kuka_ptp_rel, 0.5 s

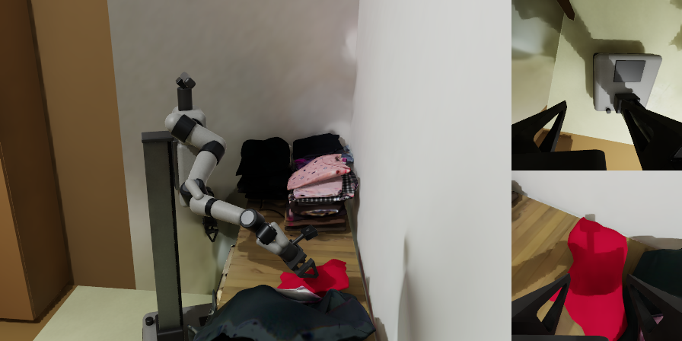R joints 33 62 58 -77 27 22 -66, 327 -689 131, 71 7 -70, 11 -99 1, 89. L joints 49 26 5 -112 10 55 -2, 154 247 -222, 6 -1 -100, 0 -100 1, 89. Torso joints 699. Base. Camera -152 -1857 919, 24 91 -34, 97 -25 0

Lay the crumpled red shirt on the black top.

R: PTP_REL {A1 -7.49, A2 0.54, A3 -11.46, A4 8.45, A5 -0.59, A6 -7.28, A7 1.31}
